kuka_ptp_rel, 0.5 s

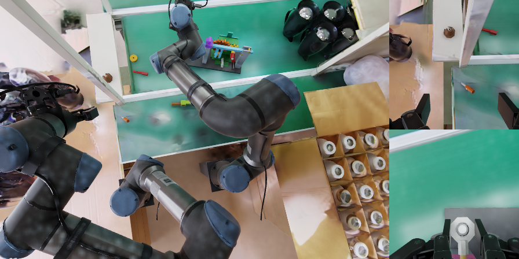R joints -67 -120 -89 -38 72 35, 772 -148 154, 47 -15 -87, -30 -95 0, 30. L joints -41 -48 -117 -86 68 45, 349 283 378, 47 -2 -88, -1 -100 2, 78. Camera 140 -14 994, 13 -11 -99, -18 -98 8

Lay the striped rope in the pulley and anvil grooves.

R: PTP_REL {A1 0.01, A2 -0.40, A3 -0.20, A4 0.57, A5 -0.01, A6 0.01}
R: GRIP(0.0)
L: GRIP(77.4)
